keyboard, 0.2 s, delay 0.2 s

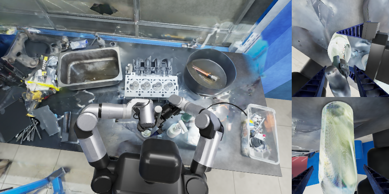R 19 1040 201, -66 58 -48, 59 0 -81, 103. L 21 957 200, 0 100 0, 78 0 62, 57. Camera 1165, 1 92 39, 100 -1 0

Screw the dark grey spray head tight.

R> d8 r7 w5 L> r12
